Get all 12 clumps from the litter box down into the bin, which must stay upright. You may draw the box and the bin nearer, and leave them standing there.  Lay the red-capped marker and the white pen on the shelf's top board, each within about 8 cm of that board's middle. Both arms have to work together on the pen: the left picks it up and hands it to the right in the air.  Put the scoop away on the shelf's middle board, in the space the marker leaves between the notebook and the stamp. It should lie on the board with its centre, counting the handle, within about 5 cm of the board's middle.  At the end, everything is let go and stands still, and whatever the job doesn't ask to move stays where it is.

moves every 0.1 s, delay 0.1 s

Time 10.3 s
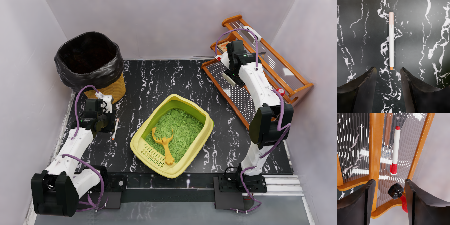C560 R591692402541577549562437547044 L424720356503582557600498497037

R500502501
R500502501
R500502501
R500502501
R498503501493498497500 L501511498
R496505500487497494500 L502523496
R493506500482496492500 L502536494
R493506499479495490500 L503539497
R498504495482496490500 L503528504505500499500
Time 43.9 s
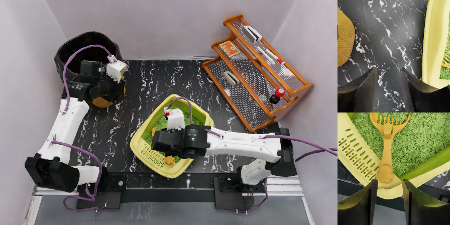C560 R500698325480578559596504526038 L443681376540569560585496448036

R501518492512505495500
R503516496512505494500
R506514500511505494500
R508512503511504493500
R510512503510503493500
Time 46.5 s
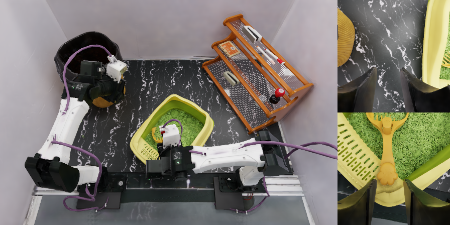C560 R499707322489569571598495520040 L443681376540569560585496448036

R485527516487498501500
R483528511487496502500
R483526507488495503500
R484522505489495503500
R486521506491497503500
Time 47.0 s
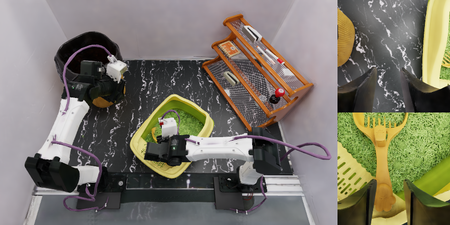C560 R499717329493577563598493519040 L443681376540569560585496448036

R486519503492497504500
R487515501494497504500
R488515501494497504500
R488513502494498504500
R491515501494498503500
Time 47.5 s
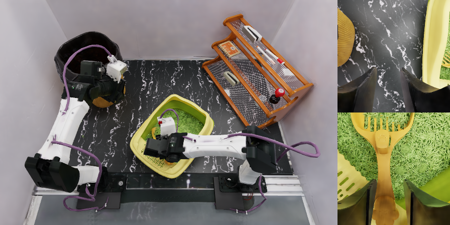C560 R497723331492579560598494521040 L443681376540569560585496448036

R491511500495498502500
R491506499495498503500
R490503499496499504500
R490502499496499504500
R490502499496499504486
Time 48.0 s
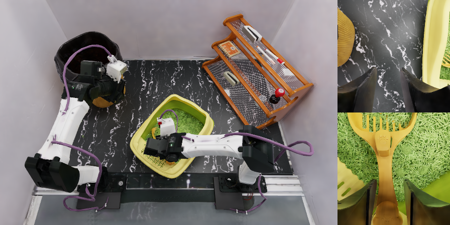C560 R497725332493581559598494521040 L443681376540569560585496448036

R491502499496499504486
R492501500497499503489
R494500500498499503500
R496500500
R497499499
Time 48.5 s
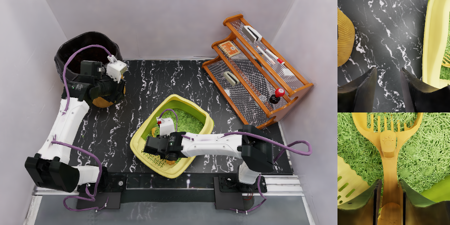C560 R495726331490582556598497522026 L443681376540569560585496448036

R499499500500500500474
R500499500500500500474
R500499500500500500476
R500499500500500500476
R501499500500500500476
R501496499502501500490
R500493498504502501490
R501490498506503502490
R502487499508504503490
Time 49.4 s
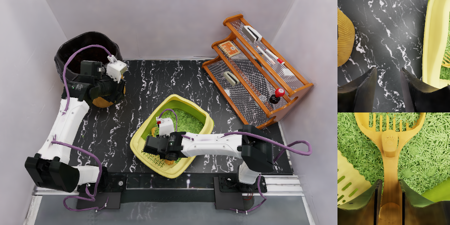C560 R495726331489582556597498522024 L443681376540569560585496448036

R502488499508504502490
R502489500506504502490
R503490500505503502490
R503490501504502502490
R503490501504502502490
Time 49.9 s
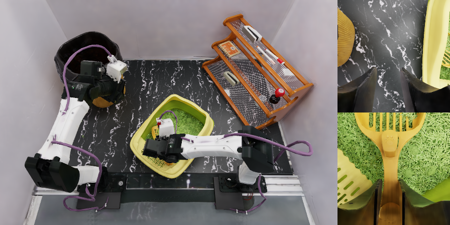C560 R494725331489580559598498520024 L443681376540569560585496448036

R503490501504502502490
R503491501504502501490
R503493501503501501490
R503496502
R502499501
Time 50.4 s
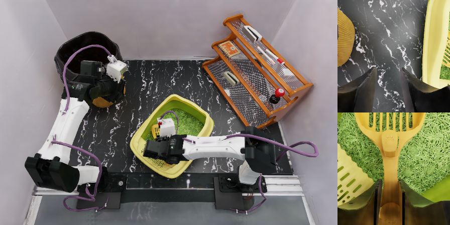C560 R494723331489578562598499519024 L443681376540569560585496448036

R502501500
R501502500
R501503500
R501502500
R501502500
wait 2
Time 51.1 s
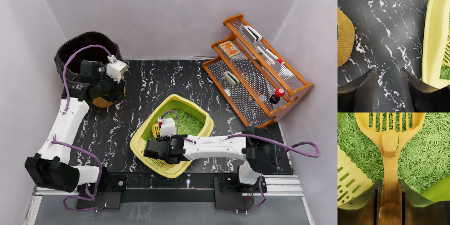C560 R495723331489577562598499519024 L443681376540569560585496448036

hold
R501495495501501500490
R502488489502502500490
R504480484504502501490
R503472482505503502490
R501462484505503504490
R502457487505504504490
R503453489504503503490
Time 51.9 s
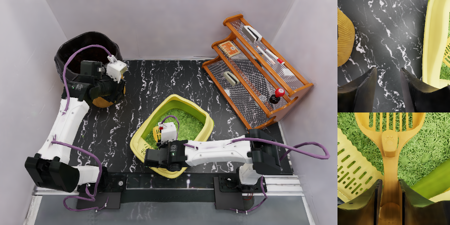C560 R497719325490576564598497519024 L443681376540569560585496448036

R505450490503502501490
R506448493503500500490
R506447496502497500490
R505456505502493499490
R503464513502488499490
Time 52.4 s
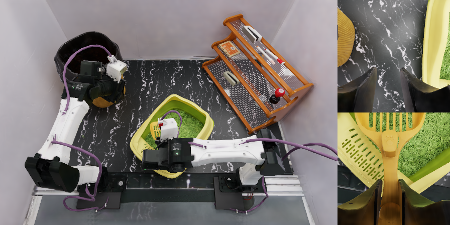C560 R495700321486574566598501519024 L443681376540569560585496448036

R500477520502484498490
R495485525501482498490
R488492525500479500490
R483499523499477500490
R480502522498475500490
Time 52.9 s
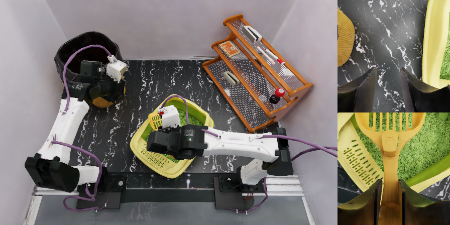C560 R497692330479572566594497533024 L443681376540569560585496448036

R476500522498474502490
R475499522499474503490
R474498522499473505490
R474496522499473505490
R473495523500473506490
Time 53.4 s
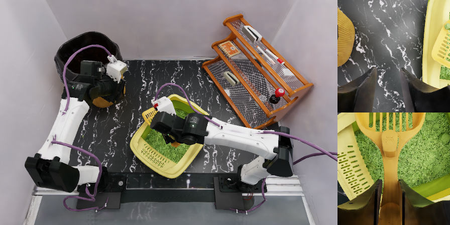C560 R495695340468575558584494554024 L443681376540569560585496448036

R473494523500472506490
R472496523500472506490
R473498520500474505490
R472500518500476505490
R473497510500482506490
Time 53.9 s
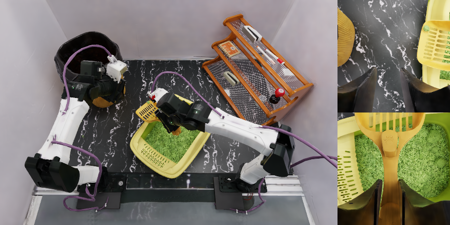C560 R492696349456576548569495572024 L443681376540569560585496448036

R475493506501486507490
R477490503501491507490
R479489503501493507490
R479490503500494507490
R480489504500495507490
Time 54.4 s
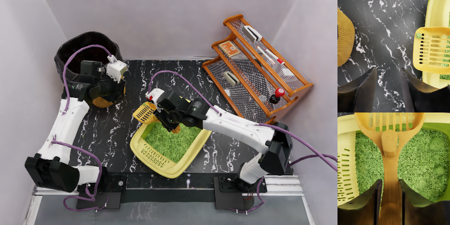C560 R491697350452576543562495578024 L443681376540569560585496448036

R482491504501496507490
R489493503501498505490
R495496502500499503490
R498499501
hold
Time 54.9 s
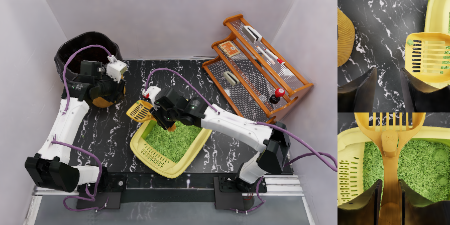C560 R485695351445573541559498581024 L443681376540569560585496448036

hold
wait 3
L508505502499506505500
L516510503498511509500
L525516506496518514500
L531517507496523517500
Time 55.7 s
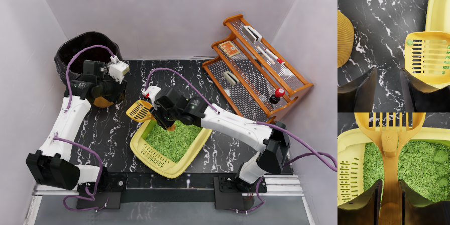C560 R485695352445573541559499581024 L445684377539572557583498444036

L531515508498525518500
L529515507498526519500
L524517504499522517500
L519519503500519515500
L510519499501512510500
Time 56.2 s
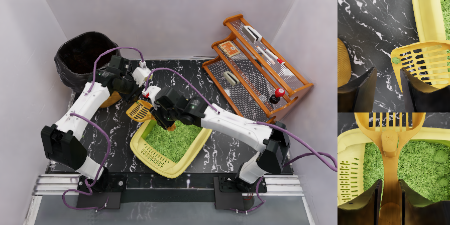C560 R485695352445573541559499581024 L457693381538583540562509422036

L505518499501507506500
L502518498501504503500
L503518499501503502500
L504511500502502501500
L505503501503502501500
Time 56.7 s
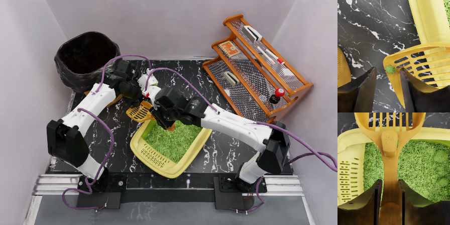C560 R485695352445573541559499581024 L459700381536586536556511418036

L504500501503502500500
L504499500
L503499499
L503499498
L503499498501501501494
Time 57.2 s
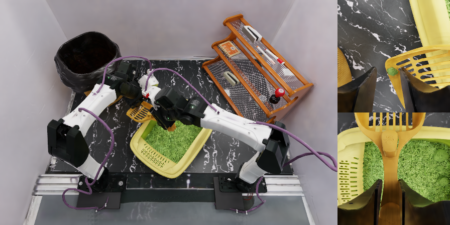C560 R485695351445573541559499581024 L459701382536586537555512418036

L502499498501501501494
L500498499501500500488
R500498500 L499498500501500500488
L499497500501500500488
L499497500501500500488
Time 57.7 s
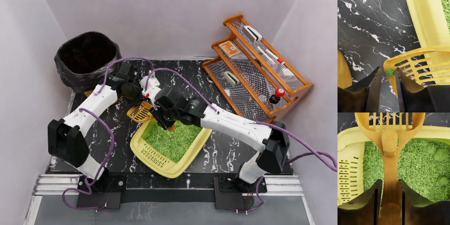C560 R485695351446573540559499581024 L460701381536586537554513417022

L499497500500499500491
L499498500500499500495
R500498500
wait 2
L500498500500500499504
hold
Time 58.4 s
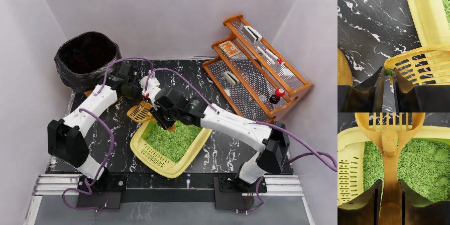C560 R485695351446573540559499581024 L460701381535586538554514417013

hold
hold
L499491500
L498483501
L498474501
L499468503
